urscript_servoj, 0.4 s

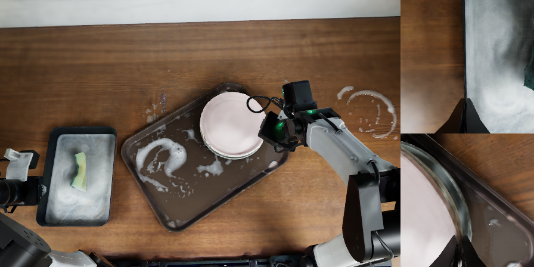R joints 6 97 56 -33 -14 35, 341 -165 50, 24 29 -93, -37 -86 -36, 5. L joints 50 96 54 -47 18 52, 212 426 40, 24 -19 -95, -3 -98 19, 3. Camera 32 21 894, 35 -1 -93, -3 -100 0
servoj([0.1101, 1.7002, 0.9852, -0.5752, -0.2517, 0.6087]) # right
rq_move(240) # right
servoj([0.8781, 1.6740, 0.9406, -0.8234, 0.3098, 0.9067]) # left
rq_move(246) # left

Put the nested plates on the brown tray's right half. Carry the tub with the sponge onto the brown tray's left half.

servoj([0.1141, 1.7303, 0.9824, -0.5671, -0.2455, 0.6110]) # right
rq_move(255) # right
rq_move(255) # left
